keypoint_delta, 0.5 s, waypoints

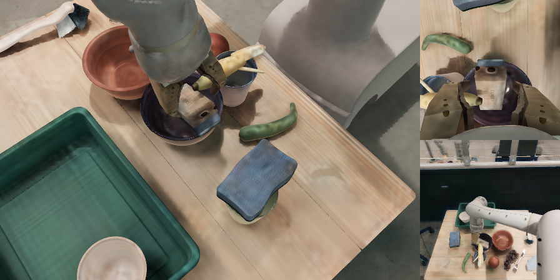R -23 468 312, 18 98 -3, -81 13 -57, 78. Camera 597, 0 89 46, 100 0 0

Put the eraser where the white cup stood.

R509540500502499503495500498
